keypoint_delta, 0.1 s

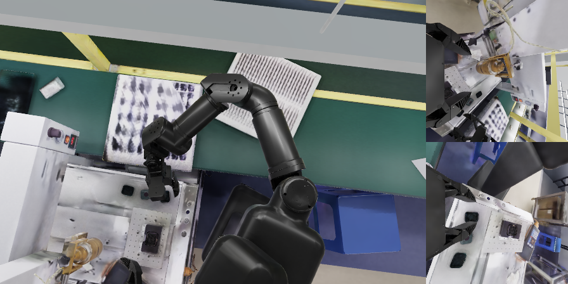R -172 1131 -26, 9 82 -56, -99 1 -14, 54. L -309 950 -244, -62 60 50, 62 -2 79, 94. Camera 1158, 0 99 15, 100 0 0

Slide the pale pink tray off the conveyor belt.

R511462526521501514505499493
